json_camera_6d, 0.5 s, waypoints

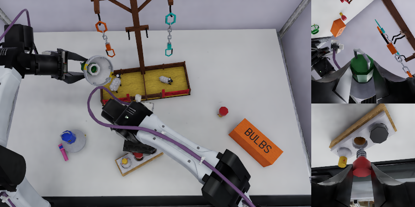R -53 153 786, 2 34 94, 99 12 -6, 32. L -196 -106 723, 79 -7 60, 10 -97 -24, 36. Camera 899, -2 -37 -93
{"right": {"position": [-0.053, 0.153, 0.786], "rotation": [0.132, -0.933, 0.335, 0.991, 0.118, -0.064], "gripper": 0.032}, "left": {"position": [-0.196, -0.106, 0.723], "rotation": [-0.599, -0.247, 0.761, 0.100, -0.967, -0.235], "gripper": 0.036}}

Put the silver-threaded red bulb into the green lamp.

{"right": {"position": [-0.007, 0.141, 0.692], "rotation": [-0.595, -0.801, 0.068, 0.789, -0.567, 0.237], "gripper": 0.000}, "left": {"position": [-0.196, -0.106, 0.723], "rotation": [-0.601, -0.246, 0.760, 0.100, -0.967, -0.234], "gripper": 0.000}}
